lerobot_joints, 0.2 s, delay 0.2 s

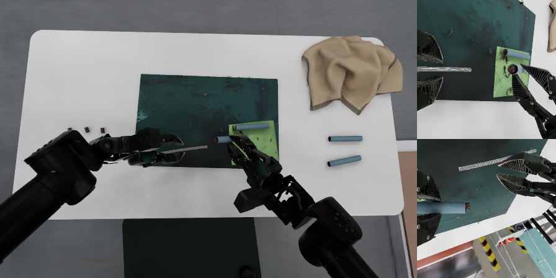R joints 10 -35 27 -94 32 -2 5, 429 -153 84, 75 45 -48, 63 -29 72, 17. L joints -44 28 -79 -62 23 3 -38, 425 -5 41, 4 -71 -71, -100 -5 0, 21. Camera 308 -34 850, 17 -7 -98, -10 -99 5
{"right_j1.pos": 9.5, "right_j2.pos": -34.9, "right_j3.pos": 26.6, "right_j4.pos": -93.5, "right_j5.pos": 32.3, "right_j6.pos": -1.5, "right_j7.pos": 5.1, "right_grip.pos": 18, "left_j1.pos": -44.1, "left_j2.pos": 27.6, "left_j3.pos": -79.1, "left_j4.pos": -62.1, "left_j5.pos": 23.1, "left_j6.pos": 2.5, "left_j7.pos": -37.6, "left_grip.pos": 22}

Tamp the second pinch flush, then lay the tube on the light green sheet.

{"right_j1.pos": 9.5, "right_j2.pos": -34.9, "right_j3.pos": 26.6, "right_j4.pos": -93.5, "right_j5.pos": 32.3, "right_j6.pos": -1.5, "right_j7.pos": 5.1, "right_grip.pos": 12, "left_j1.pos": -43.7, "left_j2.pos": 23.5, "left_j3.pos": -79.2, "left_j4.pos": -53.9, "left_j5.pos": 21.9, "left_j6.pos": -2.1, "left_j7.pos": -39.1, "left_grip.pos": 23}
